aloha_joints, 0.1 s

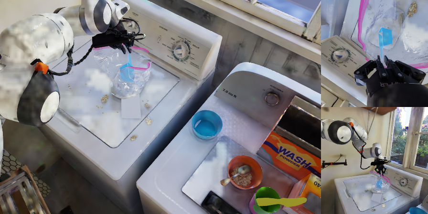R joints 25 39 13 -79 -27 126 -4, 665 395 132, 27 -9 -96, -75 60 -27, 22. Camera 293 -334 934, 33 43 -84, 80 -60 0
[0.431, 0.677, 0.221, -1.384, -0.464, 2.196, -0.075, 0.25]

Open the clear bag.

[0.408, 0.698, 0.243, -1.404, -0.461, 2.244, -0.154, 0.35]
